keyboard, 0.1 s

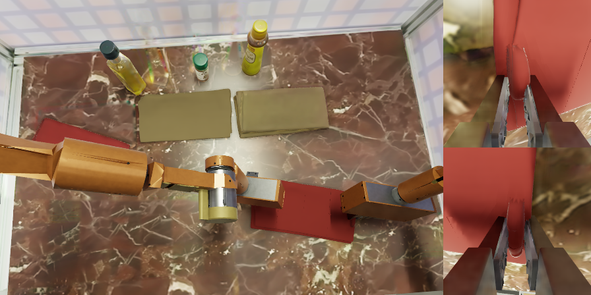R 333 693 -43, -18 93 -31, 98 14 -14, 8. L 86 690 -7, 31 93 -21, 93 -34 -13, 8. Camera 717, 0 98 18, 100 0 0

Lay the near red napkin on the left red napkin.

R> a8 r11 w1 e1 j1 x8 L> a6 r10 w3 e1 x8
